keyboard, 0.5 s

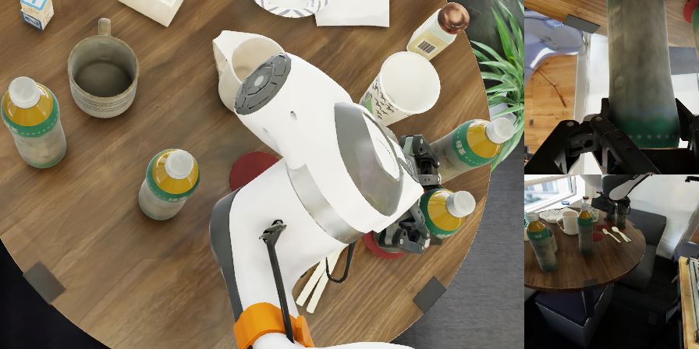R 397 709 132, 79 57 -23, 27 1 96, 60. Camera 848, 23 95 23, 97 -24 0

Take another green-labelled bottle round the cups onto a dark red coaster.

> d1 s1 x40
